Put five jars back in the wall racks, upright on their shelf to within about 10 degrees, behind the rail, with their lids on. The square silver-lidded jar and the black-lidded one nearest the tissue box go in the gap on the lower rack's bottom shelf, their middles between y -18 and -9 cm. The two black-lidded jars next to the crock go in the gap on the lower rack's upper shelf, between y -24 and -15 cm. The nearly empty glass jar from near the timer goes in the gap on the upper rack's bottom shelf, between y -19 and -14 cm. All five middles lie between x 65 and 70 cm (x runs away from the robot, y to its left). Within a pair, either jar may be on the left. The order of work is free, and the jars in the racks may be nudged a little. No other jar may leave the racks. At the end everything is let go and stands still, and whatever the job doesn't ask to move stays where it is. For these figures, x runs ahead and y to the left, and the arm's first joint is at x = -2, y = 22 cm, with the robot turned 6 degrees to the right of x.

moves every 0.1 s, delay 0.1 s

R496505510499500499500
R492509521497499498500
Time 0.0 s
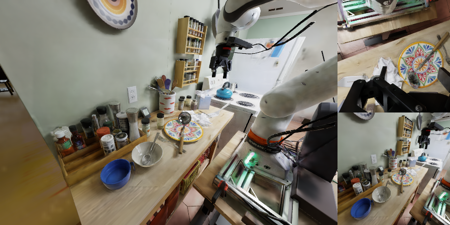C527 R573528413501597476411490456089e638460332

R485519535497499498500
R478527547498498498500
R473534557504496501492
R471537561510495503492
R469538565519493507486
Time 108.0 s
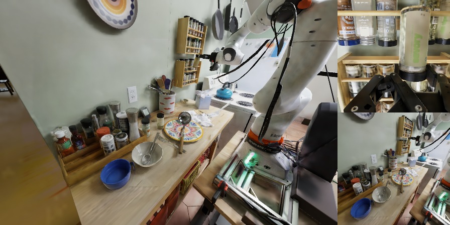C527 R563496528423494564436499423050e613455378

R488475517518503518490
R481489521515503514490
R477499524512503510490
R478507521508503506490
R481510517506504504490
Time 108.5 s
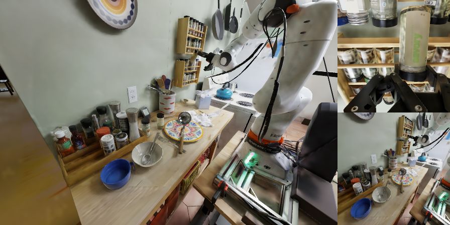C527 R558489532426468560437500422050e610458384

R486515514503504501490
R490519511502504499490
R491519511500504497490
R491519512498504495490
R493513510499504496490
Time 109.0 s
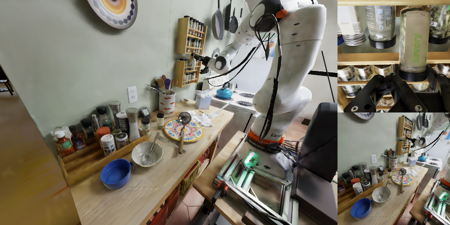C527 R553496535426468559438499422050e607460391

R492513511497504494490
R492513511497503493490
R492512510496503493490
R492511509496502492490
R492511509495502492490
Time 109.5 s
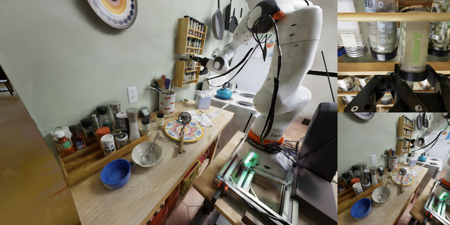C527 R551500538425473561437500422050e606461392

R492511509495502493490
R493510508495502494490
R494512506494503492490
R496514504492503490490
R497514503493503492490
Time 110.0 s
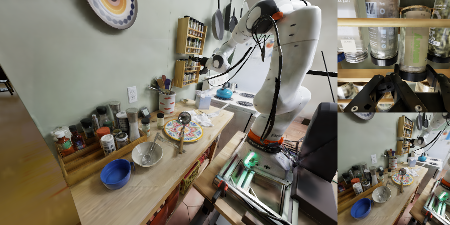C527 R549501540424480562437501422050e605462393

R498514501494503494490
R499515499495503495490
R500515499496503496490
R500515499496503496490
R500515499496503496490
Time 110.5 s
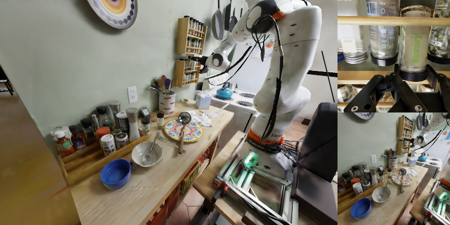C527 R549501540423484562437501422050e605461392

R500515498496503496490
R500515498496503497490
R500514498497502497490
R500514498497502497490
R500514498497501498490
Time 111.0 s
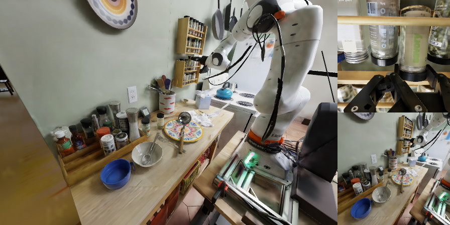C527 R549501540424486563436501423050e605461392

R500514498497501498490
R502512496499501501490
R505509493502501503490
R505509492502501504490
R505510492503501504490
R503512494501502502490
R501515497500502499490
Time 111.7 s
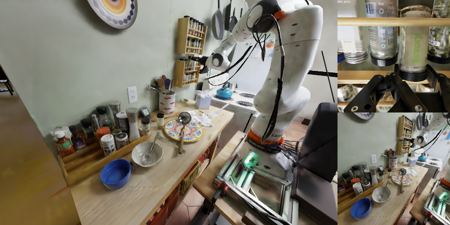C527 R549501540424484563436500423050e605461391

R501515497
R501515497
R501515497
R501515497
R501515497
R501515497
R501515497
R501515497
R501515497
R502512493501502500490
R504509488501503501490
R507506488502503501490
R509503489503503502490
R510500490503503502490
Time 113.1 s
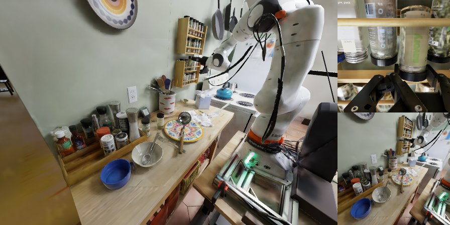C527 R549501539424484563436500423050e606461391

R511497491504502503490
R509499493504502503490
R507497496505502503490
R504498499505502502490
R502500501505502502490
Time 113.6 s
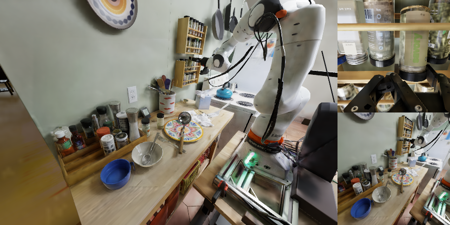C527 R550503538424484563436499423050e606461390

R502500502504502501490
R500501503504502500490
R499501504503502499490
R498501506502502499490
R499502504
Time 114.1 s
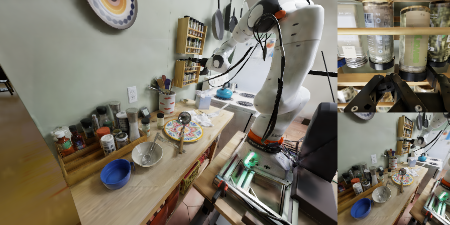C527 R549504538424484563436499423050e606461391

R501502503501502498490
R501500502
R502499502
R502498502
R502498502
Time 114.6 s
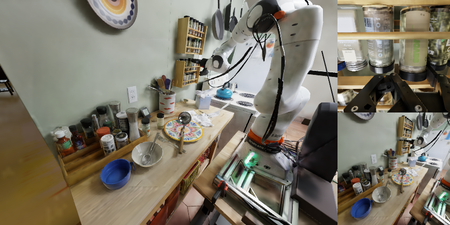C527 R549506538424485563436499423050e605461391

R502498502
R502498502
R502498501
R502497501
R502497501
R502497501
R502497500
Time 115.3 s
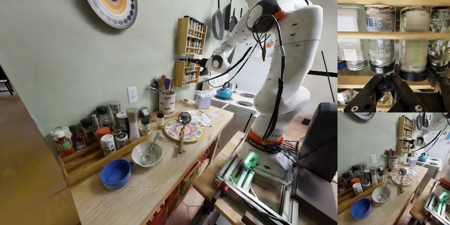C527 R549506539424486564435501424050e605461391

R501497500
R501497500
R501497500
R501498500
R500498500
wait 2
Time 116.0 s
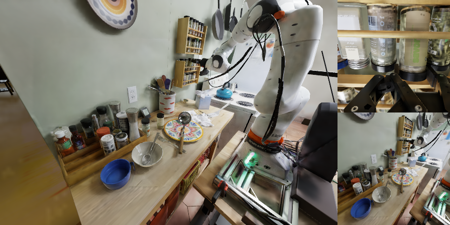C527 R550505539425485564435501424050e605461391

R499499499
R499499498
R499499498
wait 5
R500501499500500501514
R500501499500500501508
R500501499500500500508
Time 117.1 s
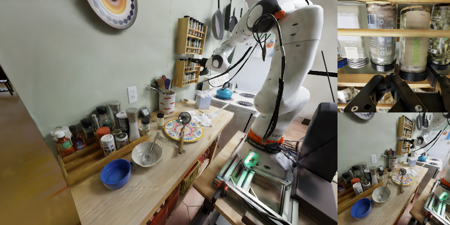C527 R550505539425485565435501424054e605461391

R500502499
R500503499
R500503499
R500503499
R500502499
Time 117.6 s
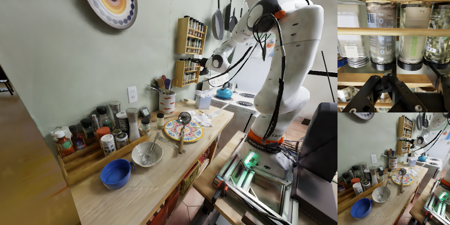C527 R550505539425484565434501424058e605461391

hold
hold
R509497485501499501500
R519494470
R526497453501498501500
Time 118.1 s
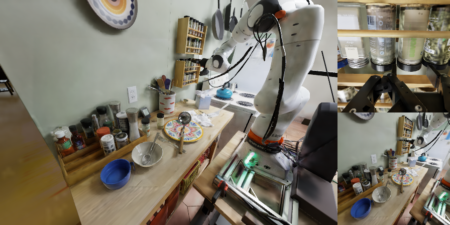C527 R550505538425485565434501425058e606460390

R530501440500497500500
R519512429497493496500
R508520422494489493500
R493527420491485488500
R484531421487482484500
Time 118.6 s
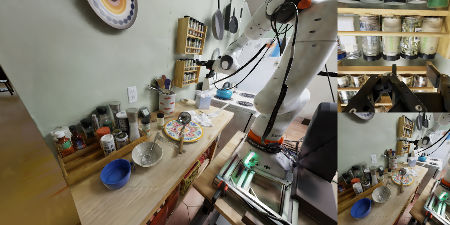C527 R556510518421491561439502421058e613455376

R478534423485480479500
R475534424485480475500
R472534425486480473500
R471534426487481472500
R470536429489482471505
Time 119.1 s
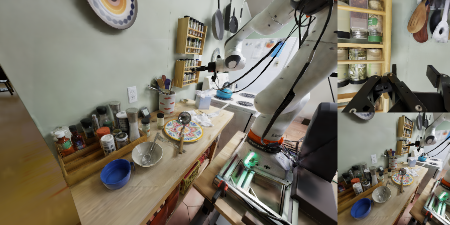C527 R546525488410523536464502407058e618453362

R469537431491482471505
R468539435493482470505
R467540438494483469500
R465541441496483468500
R463542443498483468500
